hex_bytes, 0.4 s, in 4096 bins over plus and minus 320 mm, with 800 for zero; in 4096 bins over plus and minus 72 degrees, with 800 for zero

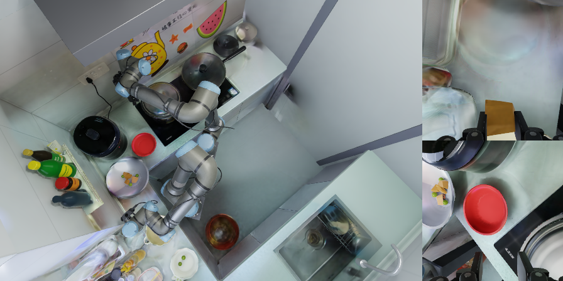R -478 1233 595, -5 88 -47, 10 47 87, 40. L -436 1428 -127, -12 99 8, 69 2 73, 30. Camera 1582, 0 96 27, 100 0 0

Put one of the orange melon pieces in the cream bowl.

8008008008008008008A564E8208347D574C7E4A6B
